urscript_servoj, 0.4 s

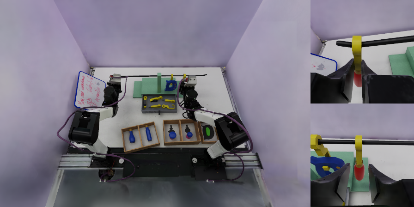R joints 25 90 41 48 25 0, 441 -179 201, 100 0 -1, 0 -100 0, 34. L joints -8 94 41 53 -10 11, 475 270 188, 100 2 0, 2 -98 -20, 12. Camera -165 7 950, 52 1 -86, 0 -100 -1
servoj([0.4280, 1.5648, 0.7129, 0.8446, 0.4380, 0.0007]) # right
rq_move(156) # right
servoj([-0.1476, 1.6465, 0.7198, 0.9215, -0.1708, 0.1894]) # left
rq_move(220) # left

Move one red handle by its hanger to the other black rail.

rq_move(155) # right
servoj([-0.2605, 1.6897, 0.7507, 0.9444, -0.2732, 0.1069]) # left
rq_move(238) # left
